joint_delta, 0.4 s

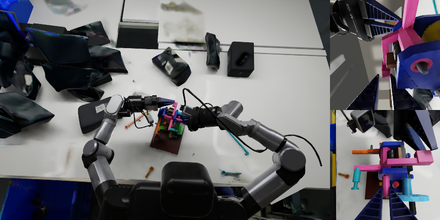R joints -106 -76 86 -107 52 -46 59, 406 -41 306, 16 67 -72, 97 -24 -1, 13. L joints -58 42 -33 -59 -29 -67 95, 491 7 332, 3 -100 3, 6 -2 -100, 23. Camera 55 48 1298, 38 0 -93, 4 -100 2

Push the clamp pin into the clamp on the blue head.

R496511502507503501506487 L500500500500500500500499
